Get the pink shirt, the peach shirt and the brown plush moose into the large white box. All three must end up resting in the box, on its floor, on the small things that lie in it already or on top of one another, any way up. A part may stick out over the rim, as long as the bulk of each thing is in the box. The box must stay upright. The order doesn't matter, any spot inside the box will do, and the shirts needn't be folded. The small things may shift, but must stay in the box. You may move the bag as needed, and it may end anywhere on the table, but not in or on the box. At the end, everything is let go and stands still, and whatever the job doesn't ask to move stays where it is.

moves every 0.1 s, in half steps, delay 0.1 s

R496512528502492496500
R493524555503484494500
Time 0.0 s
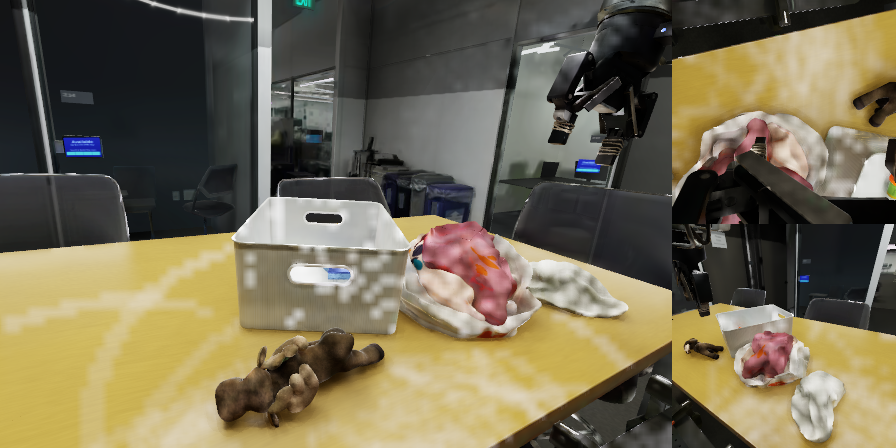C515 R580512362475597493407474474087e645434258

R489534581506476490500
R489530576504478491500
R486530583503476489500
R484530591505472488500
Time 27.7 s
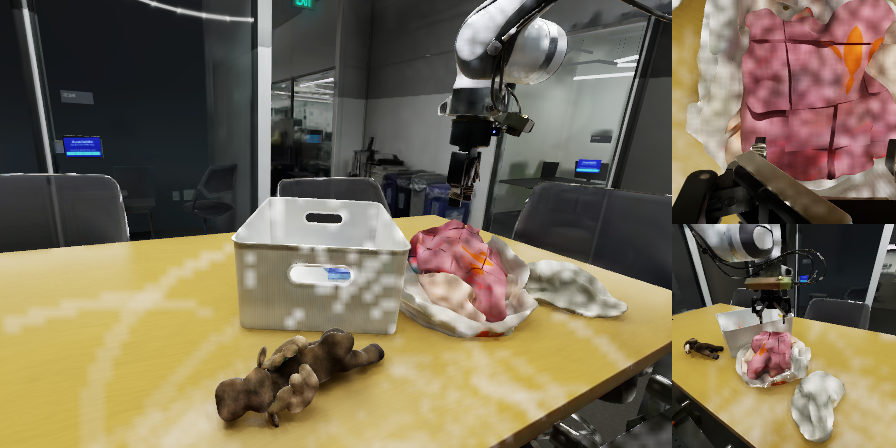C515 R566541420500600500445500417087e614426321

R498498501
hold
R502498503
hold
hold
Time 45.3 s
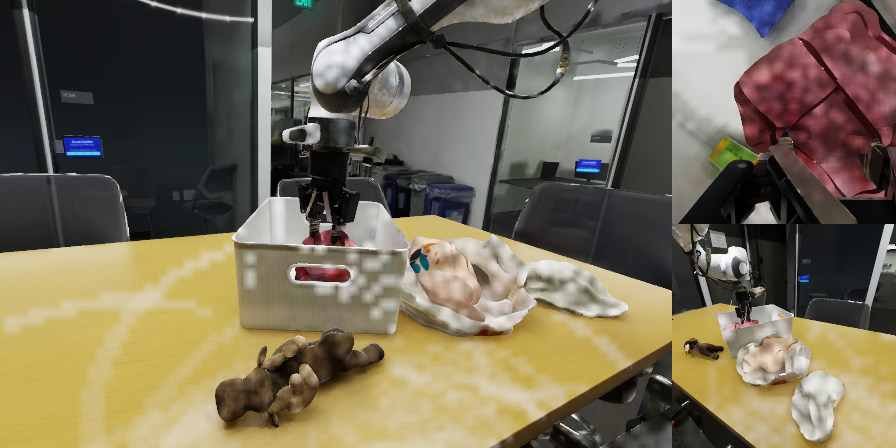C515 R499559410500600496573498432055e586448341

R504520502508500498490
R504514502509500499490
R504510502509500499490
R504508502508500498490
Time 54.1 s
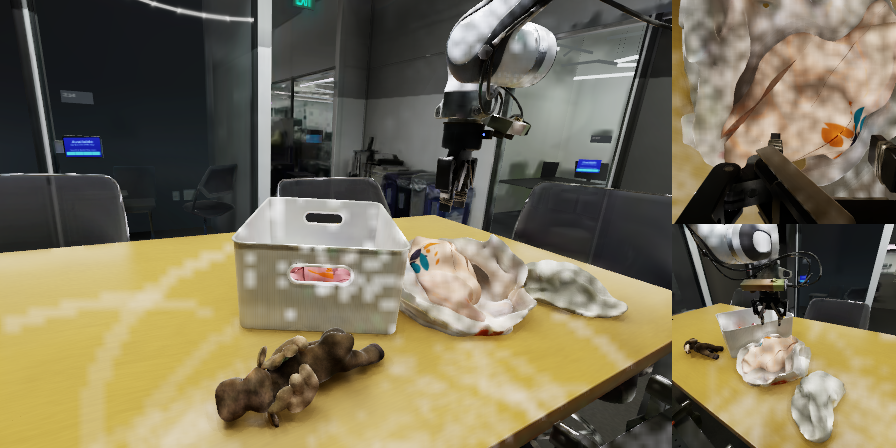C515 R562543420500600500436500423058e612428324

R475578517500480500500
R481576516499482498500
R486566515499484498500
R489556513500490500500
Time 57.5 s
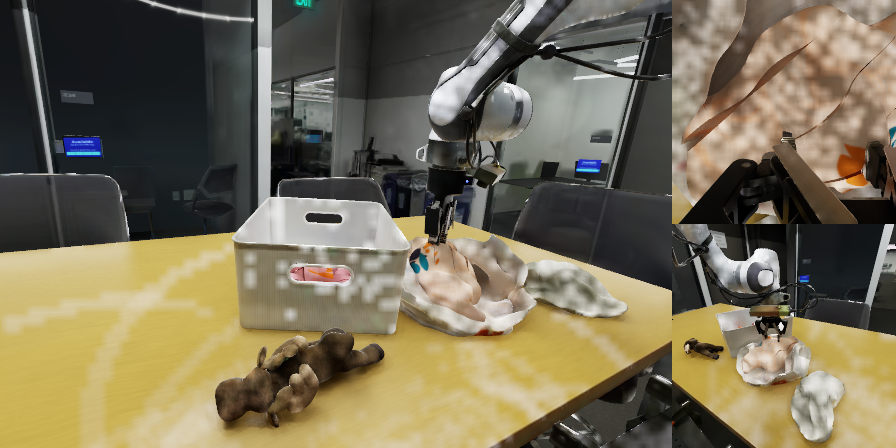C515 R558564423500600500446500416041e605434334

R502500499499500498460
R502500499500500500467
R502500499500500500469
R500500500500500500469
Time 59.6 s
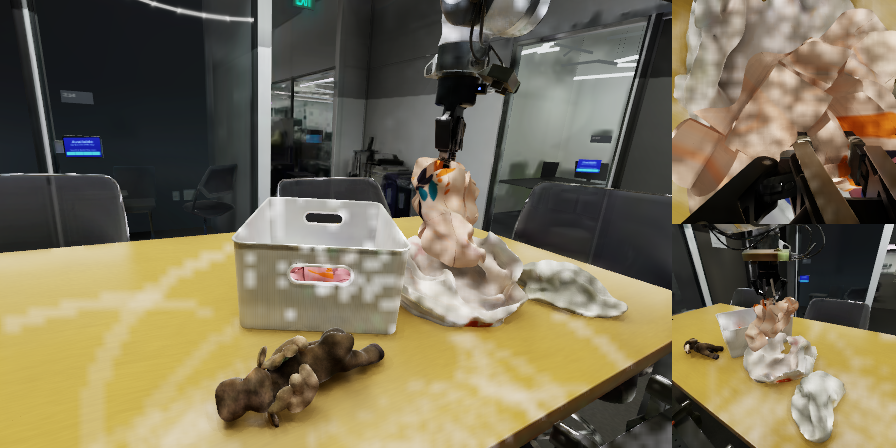C515 R557517423499600499446499416030e614426320

R507476500
R507496500
R507500500
R505500501
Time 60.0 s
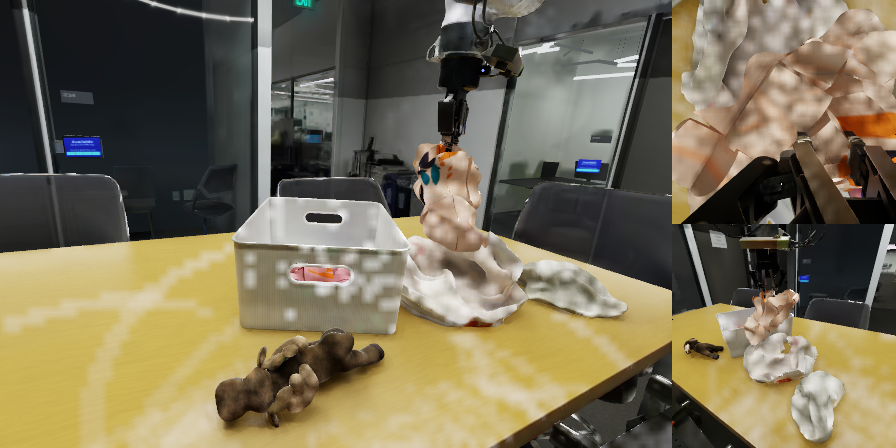C515 R557514422499600499446498416030e614426318

R506500503
R506500503
R506500503
R505500501
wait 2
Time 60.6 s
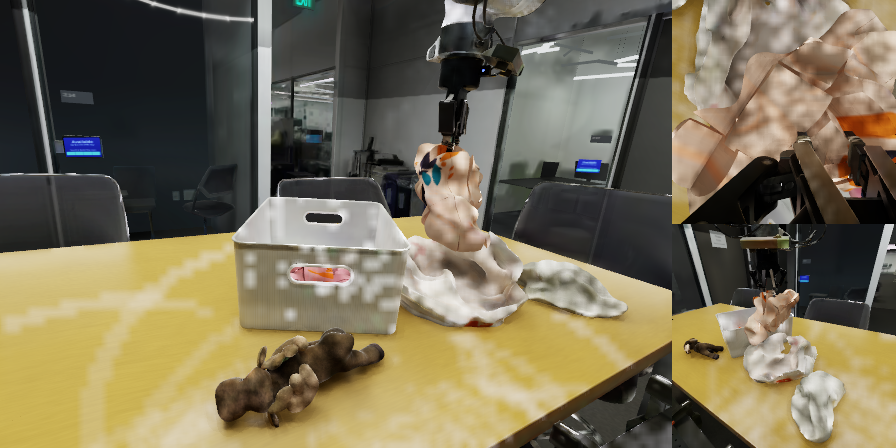C515 R558514423500600500446499416030e614426318

hold
hold
hold
hold
hold
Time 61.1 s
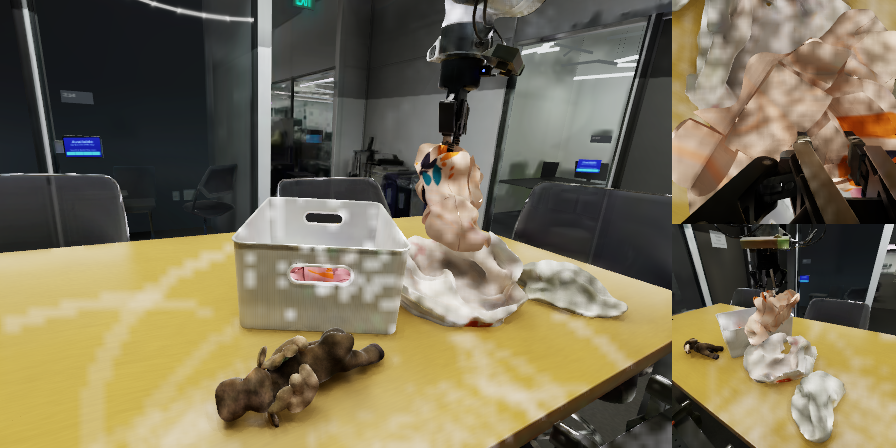C515 R558514423500600500446500416030e614426318

R494466497500504500490
R486434496500510500490
R467414491500524500490
R447406489500536500490
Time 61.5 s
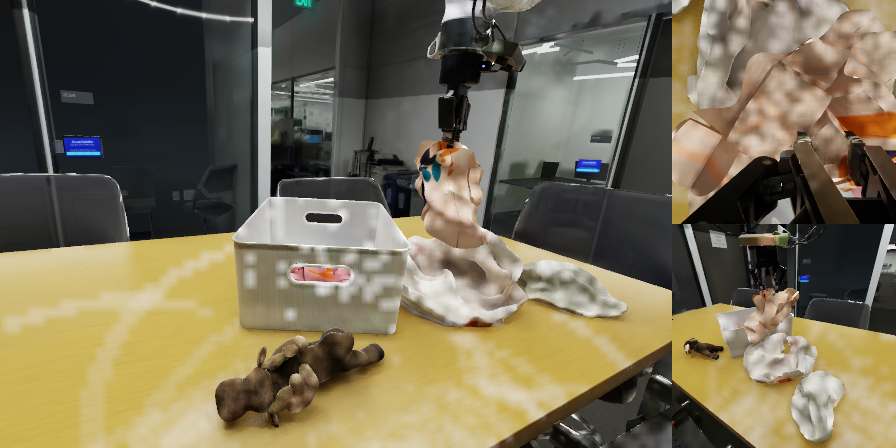C515 R557509422500600500442500419030e614425318

R425426484500542500490
R409450484499546498490
R428474489499534498490
R422492493499534498490
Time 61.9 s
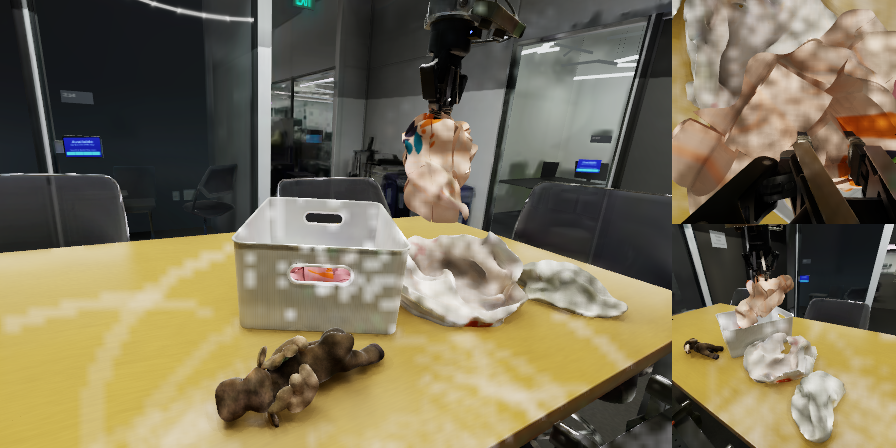C515 R549500419499600501427500432030e613425317

R416500496496538498490
R433502500496530498490
R422500497496532498490
R416500496499538498490
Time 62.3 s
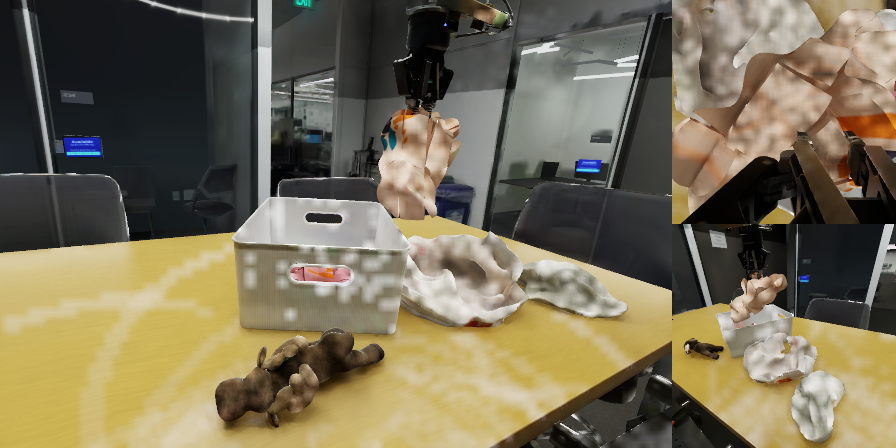C515 R538500417499600500415500447030e609427320

R431498497499530498490
R422498493499532498490
R414498492499538498490
R430498495496530498490
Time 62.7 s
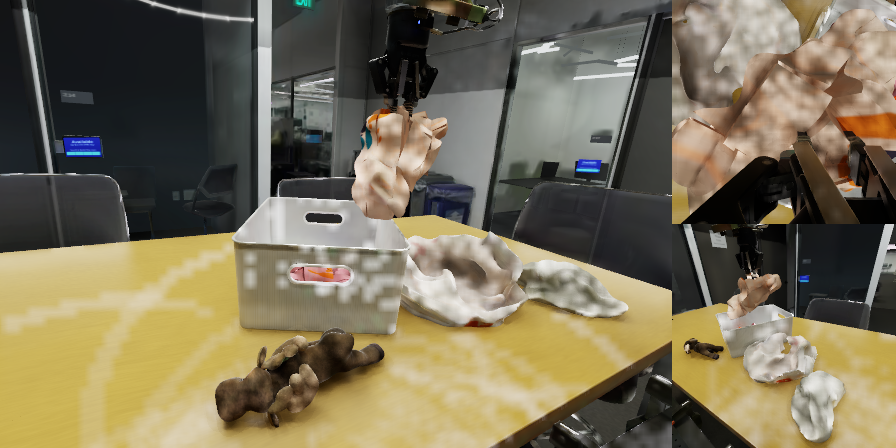C515 R529500415499600501408500461030e606429322

R420498494496532498490
R413500493496538498490
R429500498499530498490
R420502494499532498490
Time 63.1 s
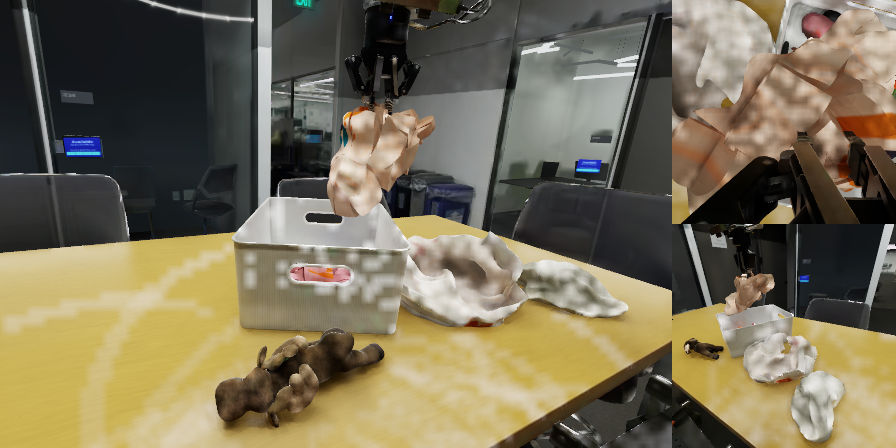C515 R517499413499600500402499481030e601432325

R413504491499536498490
R429502493498530497490
R423520492498532497490
R420534494498538497490
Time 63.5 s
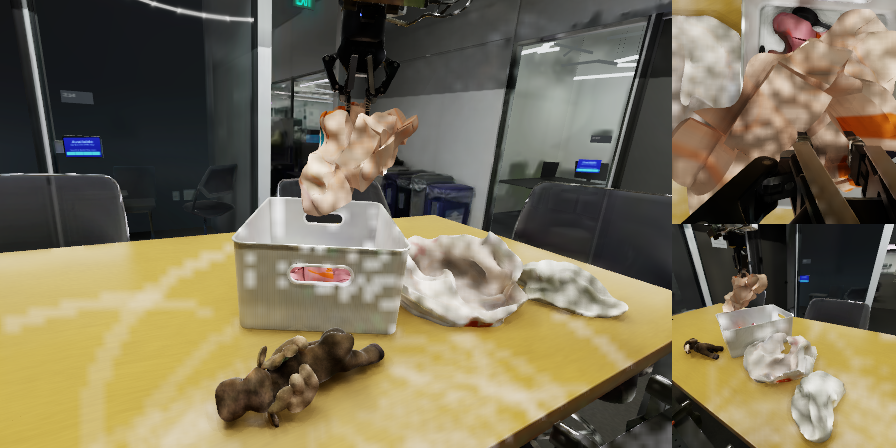C515 R508500411499600500400499498030e595435328

R437532495499530498490
R447552496499532498490
R456566500499536498490
R465554504500530500490
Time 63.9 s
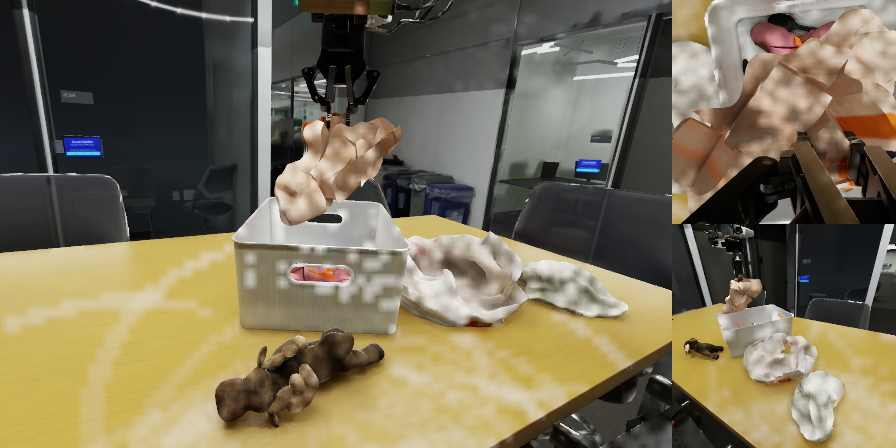C515 R502506410500600499401500514030e591438330

R473568505501532502490
R480578505503538501490
R487564501503530501490
R490574499500524500490
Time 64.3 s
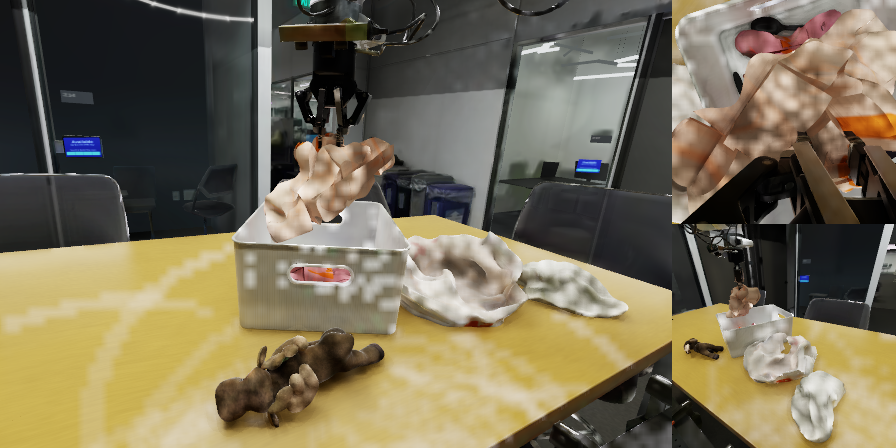C515 R499517410501600499406501533030e588440332

R492580498501520502490
R492578498501518502490
R491588496501512502490
R491592496501506502490
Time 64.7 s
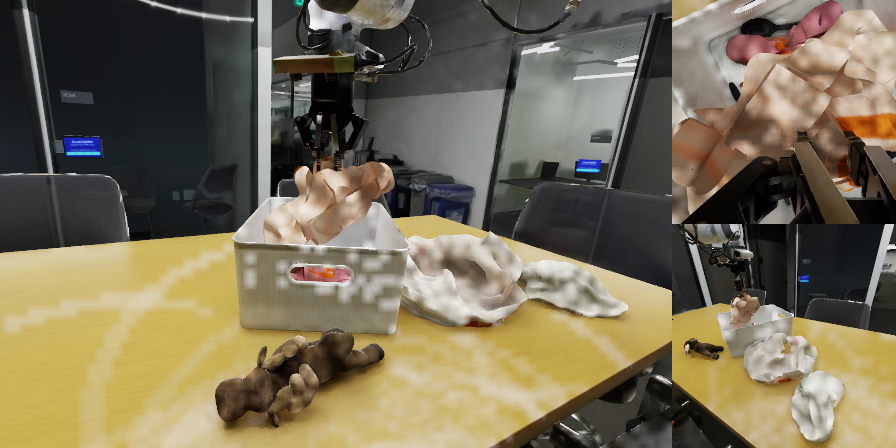C515 R499528411501600500409501542030e587441333

R491596496
R491574496
R492568498
R492558498
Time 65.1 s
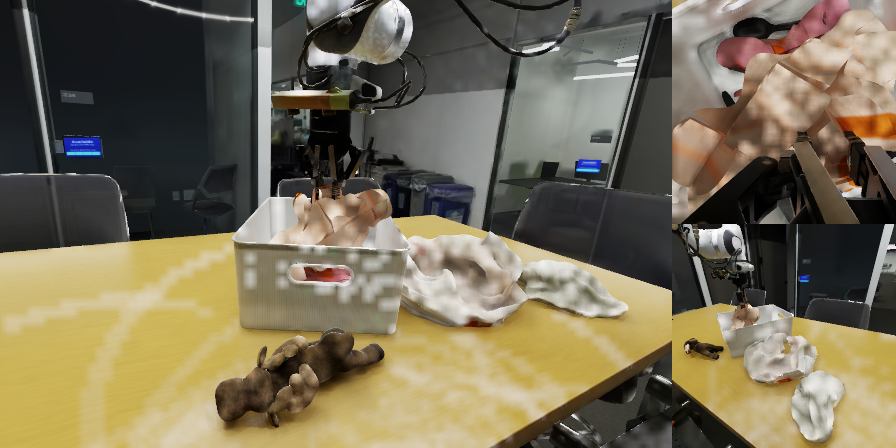C515 R499540410501600499410501543030e586443334

R492554498
R492550498
R492538498
R492532498
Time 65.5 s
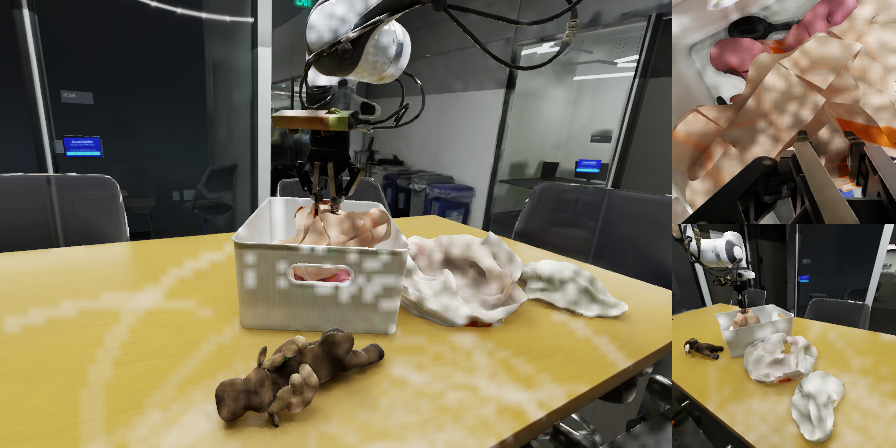C515 R499546410501600500410501543030e585444335

R490528499
R492528498
R493530500
R493530500
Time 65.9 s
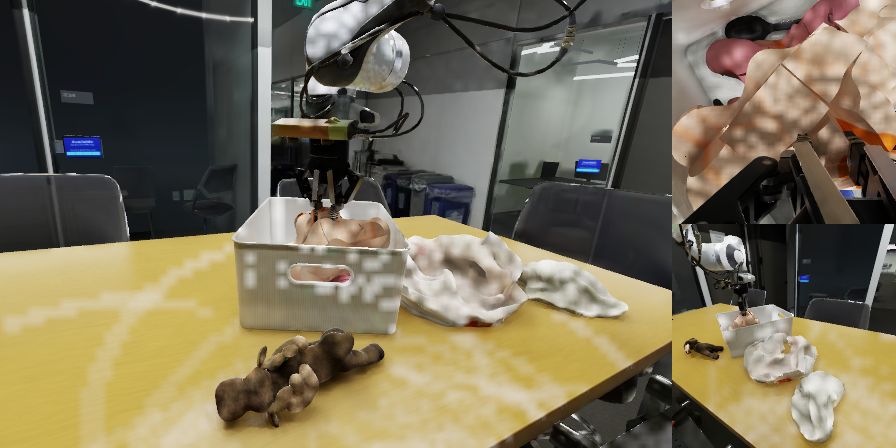C515 R499549410501600500410501543030e584445335

R493530500
R493528500
R493522500
R493518500
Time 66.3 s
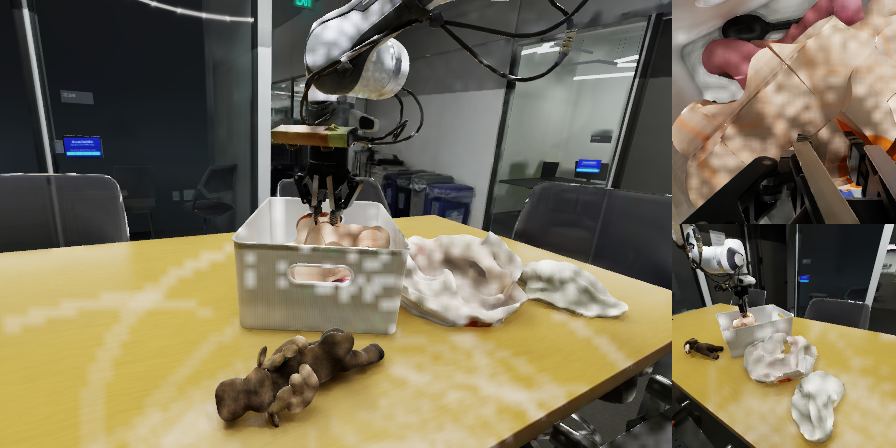C515 R499551410501600500410501543030e584446336

R493514500
R492514498
R494512497
R494510497
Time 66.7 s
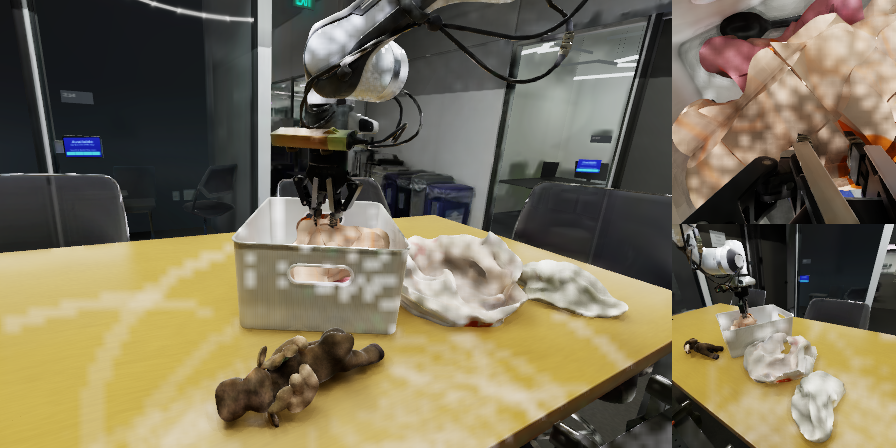C515 R499553411501600501409501542030e583446336

R492506495
R494504497
R494502497
R494502497
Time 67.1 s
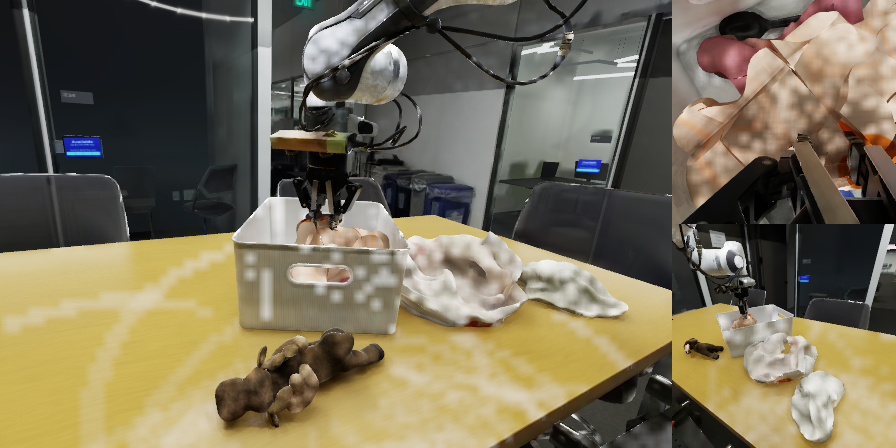C515 R498553410501600500410501543030e582446335

R496500498
R496500498
hold
hold
